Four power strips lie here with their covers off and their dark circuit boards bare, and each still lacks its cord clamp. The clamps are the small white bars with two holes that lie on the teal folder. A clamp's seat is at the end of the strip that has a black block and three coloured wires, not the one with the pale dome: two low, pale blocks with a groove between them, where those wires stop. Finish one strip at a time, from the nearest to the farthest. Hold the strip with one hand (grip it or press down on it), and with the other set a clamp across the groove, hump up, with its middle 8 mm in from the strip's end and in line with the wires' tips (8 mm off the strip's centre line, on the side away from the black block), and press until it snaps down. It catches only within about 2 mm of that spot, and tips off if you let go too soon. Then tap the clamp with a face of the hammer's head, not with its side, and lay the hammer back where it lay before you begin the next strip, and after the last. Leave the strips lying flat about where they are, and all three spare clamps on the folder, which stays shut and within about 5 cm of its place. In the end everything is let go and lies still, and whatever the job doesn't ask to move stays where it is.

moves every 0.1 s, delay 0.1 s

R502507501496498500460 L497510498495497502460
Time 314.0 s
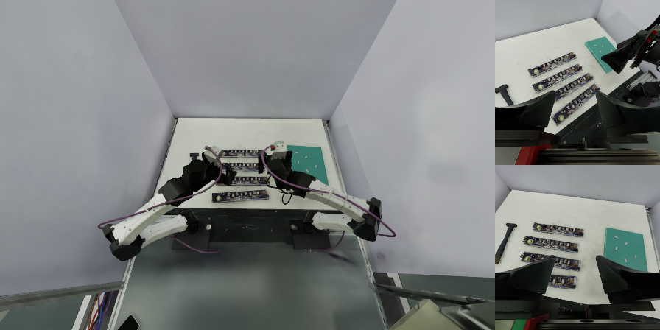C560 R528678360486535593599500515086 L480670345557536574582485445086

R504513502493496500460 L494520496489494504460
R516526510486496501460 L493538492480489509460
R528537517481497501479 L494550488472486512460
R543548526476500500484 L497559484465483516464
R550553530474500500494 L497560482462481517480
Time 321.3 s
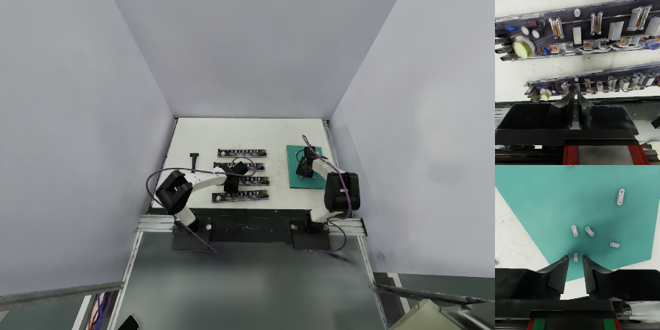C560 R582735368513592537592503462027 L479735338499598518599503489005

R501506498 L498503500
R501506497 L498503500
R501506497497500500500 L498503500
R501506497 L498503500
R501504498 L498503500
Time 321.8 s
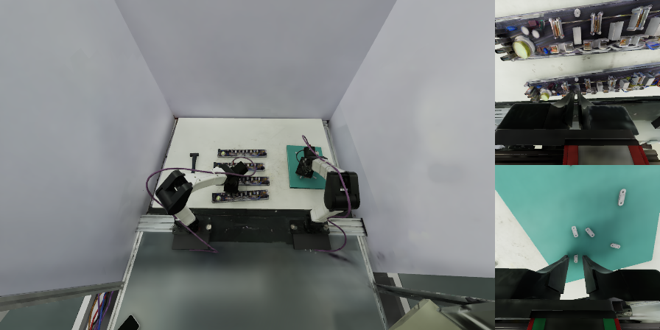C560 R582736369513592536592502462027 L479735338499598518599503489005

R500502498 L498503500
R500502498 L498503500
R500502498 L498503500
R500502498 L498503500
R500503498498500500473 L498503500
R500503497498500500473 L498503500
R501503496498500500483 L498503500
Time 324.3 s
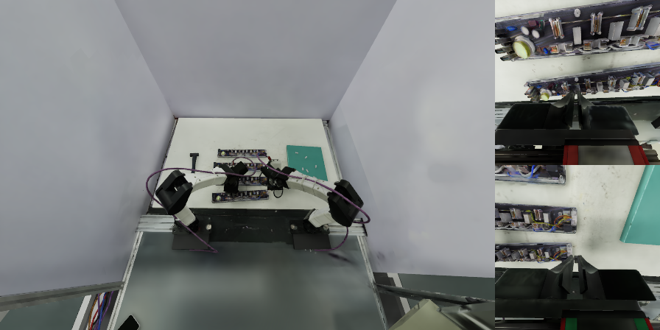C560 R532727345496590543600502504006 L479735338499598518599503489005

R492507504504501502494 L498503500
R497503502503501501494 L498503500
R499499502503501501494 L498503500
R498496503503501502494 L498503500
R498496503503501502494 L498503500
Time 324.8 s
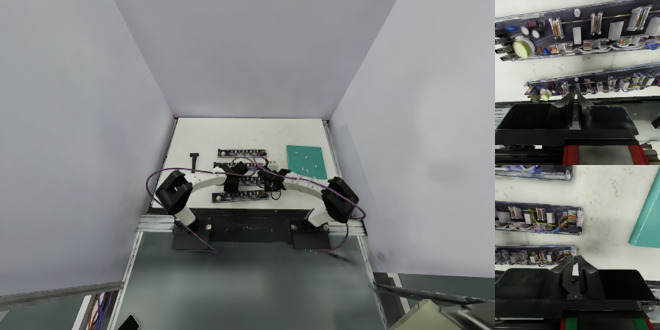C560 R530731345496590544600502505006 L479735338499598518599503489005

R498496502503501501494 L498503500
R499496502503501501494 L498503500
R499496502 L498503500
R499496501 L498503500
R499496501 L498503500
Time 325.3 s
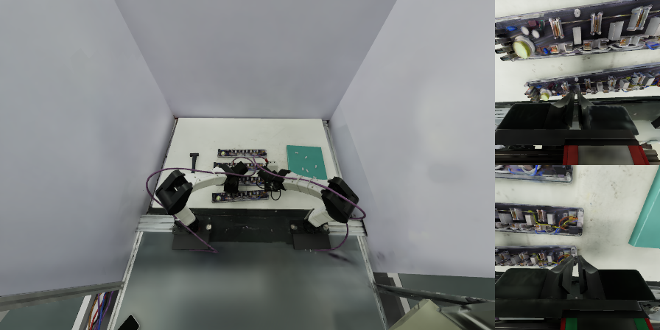C560 R530731345496589545600502504006 L479735338499598518599503489005

R499496501 L498503500
R499496501 L498503500
R499497501 L498503500
L498503500
L498503500
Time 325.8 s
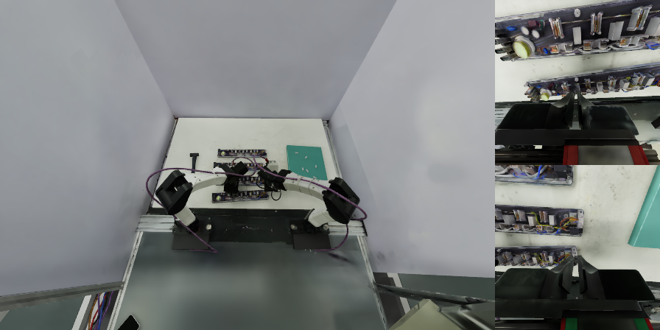C560 R529730346496589546600503504006 L479735338499598518599503489005

L498503500
R498501499499499499494 L498503500
R496502498498498498494 L498503500
R495503497497497497494 L498503500
R494505497496497496494 L498503500
R494507498496498496494 L498503500
R496507499497498496494 L498503500
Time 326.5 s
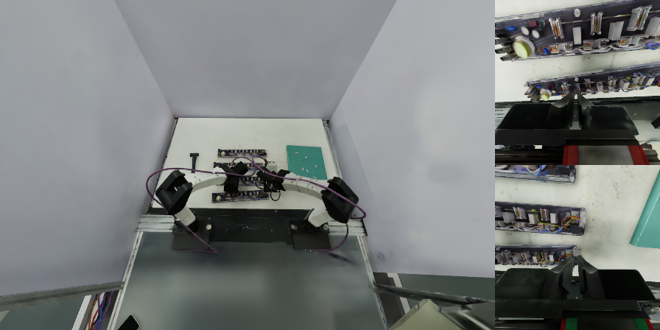C560 R528731345496589545600502505006 L479735338499598518599503489005

R497506499497499497494 L498503500
R498505500 L498503500
R498505500 L498503500
R498504500 L498503500
R498504501 L498503500
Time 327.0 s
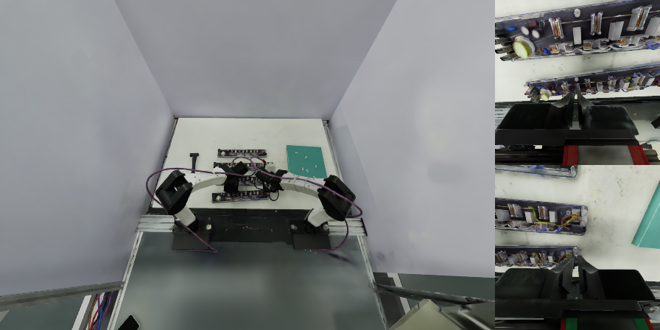C560 R528732345497590544600500506006 L479735338499598518599503489005

R498504501 L498503500
R497504501 L498503500
R497503501 L498503500
R497503501 L498503500
R497502501 L498503500
R497499501 L498503500
R497498501 L498503500
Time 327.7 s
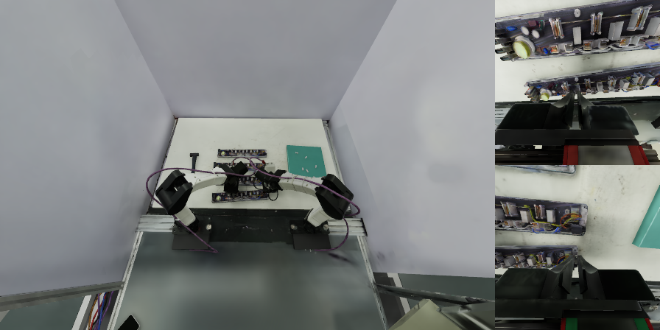C560 R528734344499591542600498506006 L479735338499598518599503489005

R498498501 L498503500
L498503500
L498503500
L498503500
L498503500
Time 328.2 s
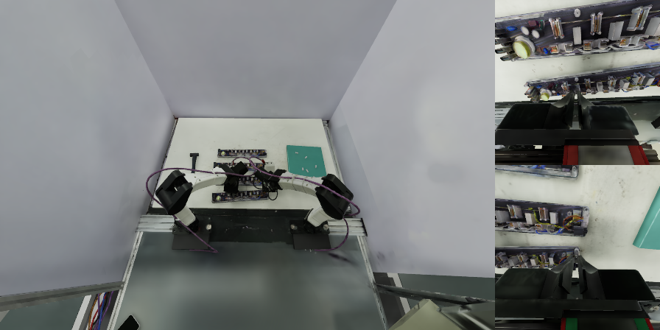C560 R527733345498590543600499506006 L479735338499598518599503489005

L498503500
R500502498 L498503500
R500503498499499499494 L498503500
R500504497 L498503500
R500504497 L498503500
R501503498 L498503500
R501503498 L498503500
R502504497499500499494 L498503500
R503505496 L498503500
R504506496498499498494 L498503500
R505506495498499498494 L498503500
R505506495498499498494 L498503500
R505506495498499498494 L498503500
R505506495498499498494 L498503500
R505506495498499498494 L498503500
R505506495 L498503500
R505506495 L498503500
R504506495 L498503500
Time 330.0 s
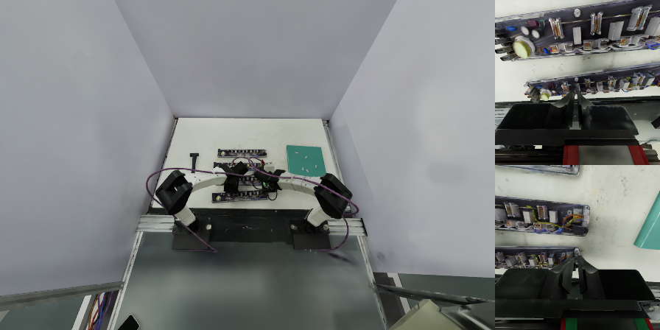C560 R527734345499591542600498507006 L479735338499598518599503489005

R504505496 L498503500
R504504496 L498503500
R504504496 L498503500
R505507496 L498503500
R507509496498501497494 L498503500
R511514491496501495494 L498503500
R516518487493500493494 L498503500
R500500500500500500494 L498503500
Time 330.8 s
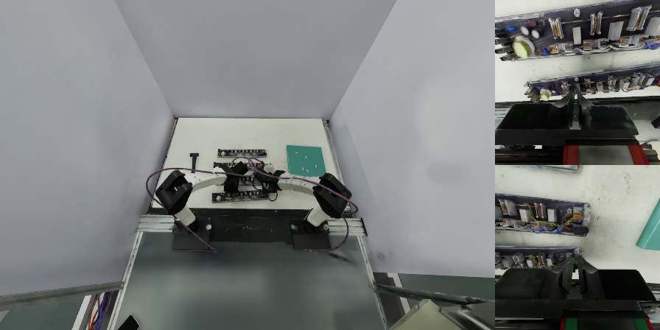C560 R527736344498591542600498507006 L479735338499598518599503489005

R500500500 L498503500
R500499500 L498503500
R501499499 L498503500
R501498499 L498503500
R501497499 L498503500
R501496499 L498503500
R501495499 L498503500
R501494499 L498503500
R501494499 L498503500
R500495500 L498503500
R500498500 L498503500
R500500500 L498503500
L498503500
L498503500
L498503500
L498503500
L498503500
L498503500
L498503500
L498503500
L498503500
R501500499500500499514 L498503500
R501500499500500499512 L498503500
R501500499500500500511 L498503500
L498503500
R499497501 L498503500
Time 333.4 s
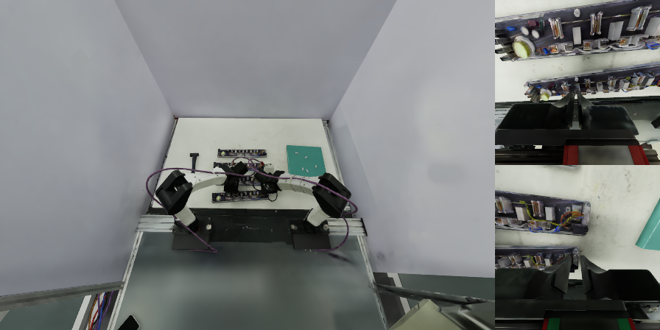C560 R528737344499591541600497508017 L479735338499598518599503489005

R499496502 L498503500
R498494503 L498503500
R498492505502502502500 L498503500
R498486505 L498503500
R498480505 L498503500
R498471505 L501495503501499500500
R496462506502501502500 L504488505503499498500
R504455508502500501500 L504477505503499498500
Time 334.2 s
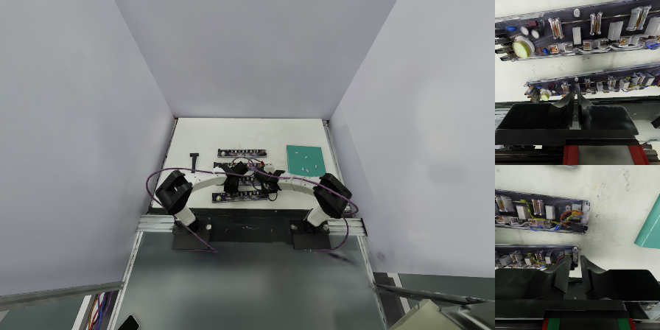C560 R528734343500591540600497508018 L479735338499598518599503489004

R513452509501498500500 L504467505503499498500
R536463523502500501500 L495457511504501500500
R555475537503502503500 L487450517505503501500
R572488547503505503509 L467459534509502502540
R578498546503505502509 L450471547512502504540
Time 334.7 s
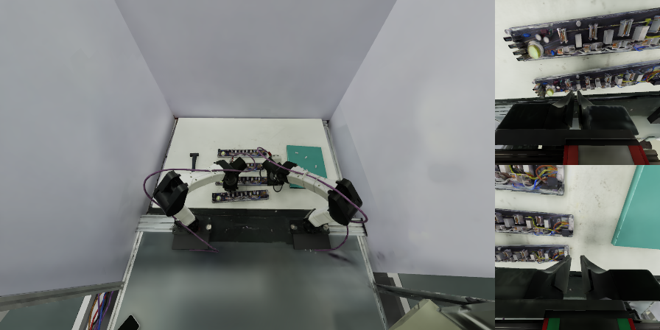C560 R538722351499591542600499504019 L478727342500598520599502489010

R575502545503504502506 L437482555513500505540
R572500548505504502500 L433488558514501506518
R573499550506504502500 L434492557514501506513
R574501551506505502500 L435492558514502506500
R574500553506506502500 L436491560515501506500
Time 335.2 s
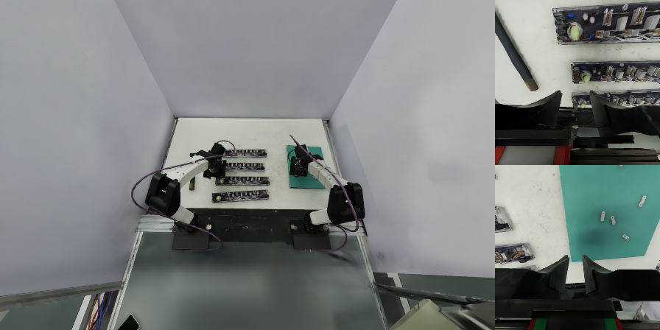C560 R571725365505592540599500487026 L453724361493595530600508496060

R574495558508507502500 L436492562515501506500
R569491558509506501500 L438494562514500507500
R565491554510506500500 L440492564515500506500
R552497545509505500500 L448489564516499505500
R541502537509504499500 L454487563517499504500
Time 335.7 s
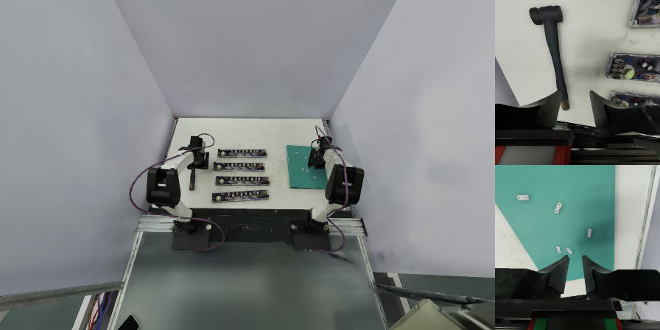C560 R599728380510592539596502472026 L426728378484592537599516503060

R525505526507502499500 L470496550514500502500
R514506518505501500500 L483505538512500501500
R509499516506500500500 L495506524508501500500
R508495515506500500500 L502506515505501499500
R508493514506500499500 L503502508504501499500
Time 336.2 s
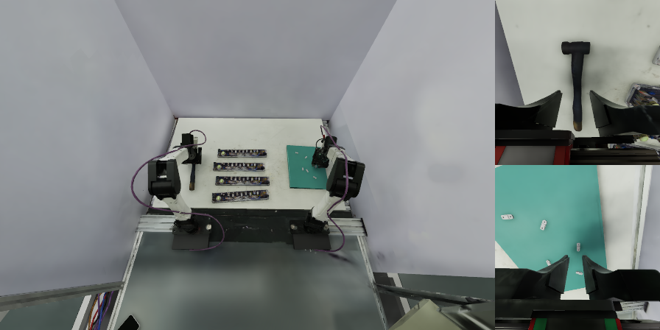C560 R605733384510592539595502470026 L415732390480588544598519507060

R508493512505500499500 L503499506503500499500
R508493512505501499500 L503497507503500499500
R508493512505501499500 L503494508504500499500
R507493511505501499500 L503494508504500499500
R505494510504500500500 L503494508504500499500
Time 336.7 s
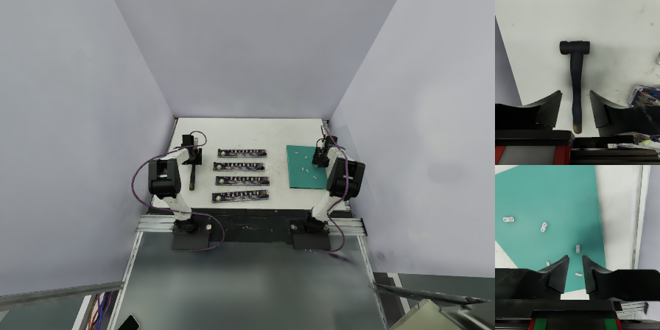C560 R606732385511591540595502469026 L415734389480588544598519507060

R503496507 L503494507503500499500
R501498504 L503495506
L503495505
R499501498 L502496504
R499501498 L501495504
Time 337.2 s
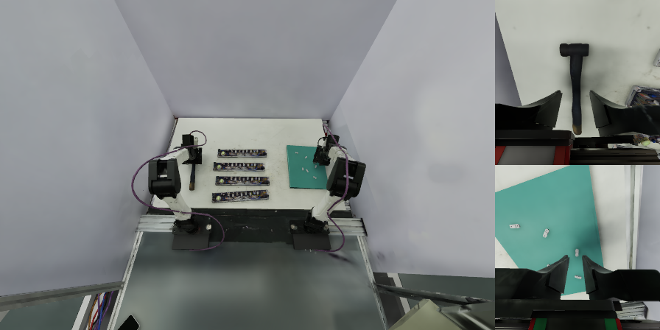C560 R608731387511589544595503470026 L415734390481587545598518507060

L501495504
L500496504
L500496504
L500496503
L500497502
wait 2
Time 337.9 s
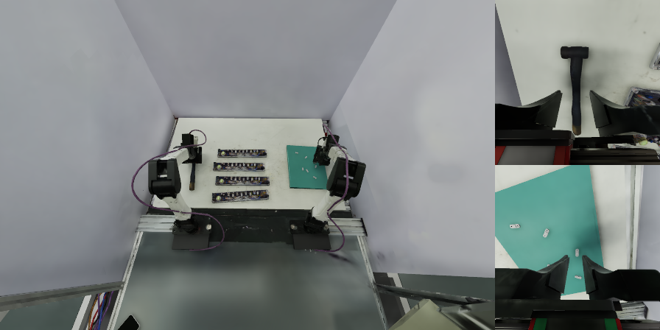C560 R608731387511589544595504470026 L415733391481587546598518508060

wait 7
L498505501498501500500
L496510502496502500500
L496517502495502500500
L497525500493502500500
L496529496492502500500
L496526497493502500500
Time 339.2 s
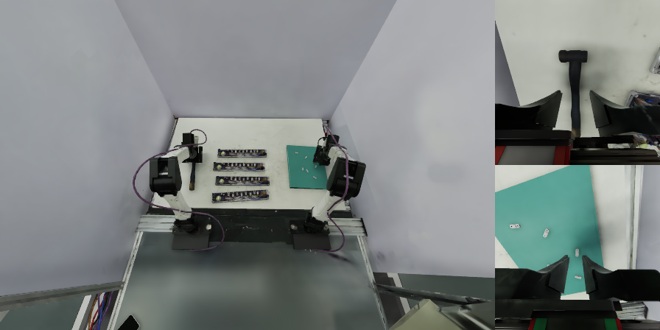C560 R608731387511589544595504470026 L415735393482588544598517507060

L496521499494502500500
L496518501495502500500
L496517500496502501487
L496518498495501501487
L496519496495501501480
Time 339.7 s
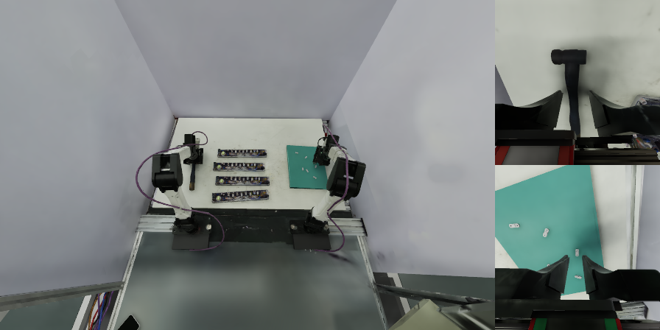C560 R607731387510590543595504470026 L415741393483590540598516505052

L496520496494501501488
L496520493494501501484
L496520491494501501491
L497520490494501501466
L497519489494501501471
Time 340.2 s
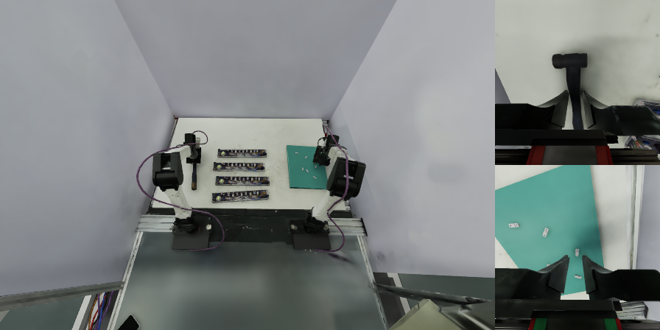C560 R607731387510590543595504470026 L415741395483590541598517505028

L497519489494501500476
L497519489494501500475
L497519489494501500475
L497509489496501500490
L497499489499501501490
L498486479494501500490
L499474470490501499490
L505448469489501497490
L509423474492501495490
L530412482499503486490
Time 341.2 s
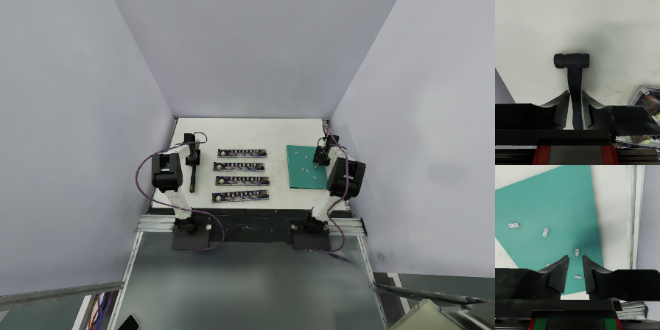C560 R607731387510590543595504470026 L416737388485594530599515503026

L551412481503504478490
L572437468501505471490
L586460457497507466490
L594476451494509463490
L595483448493509462490
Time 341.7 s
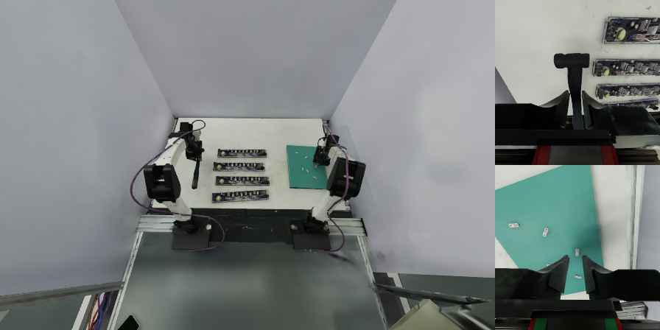C560 R607731387510590543595504470026 L433713383509594533600491498026

L593483447493508462490
L593480449494508461490
L594477453495508460490
L595473457497508459490
L596470460498508457490
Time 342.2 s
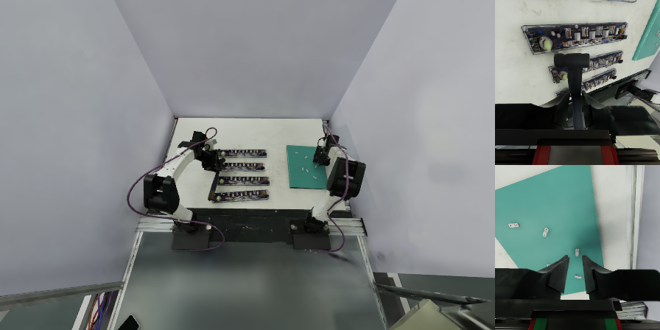C560 R607731387510590543595504470026 L464711363547586520588454492025

L597467461499508456490
L597463461499509455490
L596458461500510454490
L593454459500511453490
L590451457501511452490
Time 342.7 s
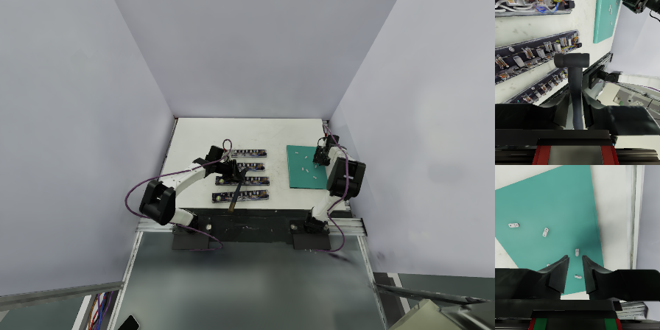C560 R607731387510590543595504470026 L497709346578562509563423492025

L578461458501512457490
L568474460502512461490
L549499468501510472490
L530517473500509481490
L514514483501506488490
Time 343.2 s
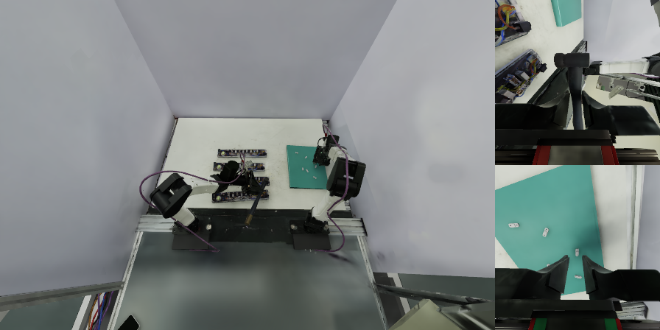C560 R607731387510590543595504470026 L520711331593536497536407494025

L506504492503504491490
L505487496506503490490
L504482498507503489490
L503483497505503491490
L502486496505503492490
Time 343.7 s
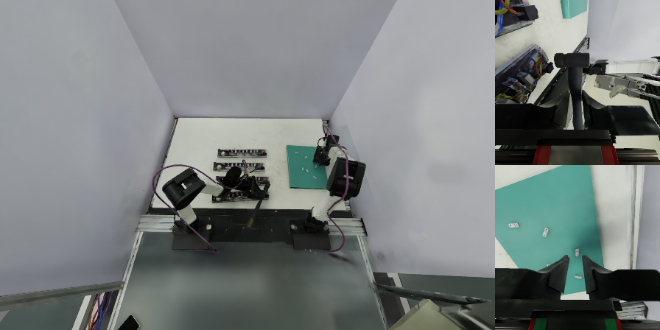C560 R607731387510590543595504470026 L522718329594534495534406496025

L501487495504503493490
L501487495504503493490
L502488495504503493490
L502488496504503494490
L503489498503502495490
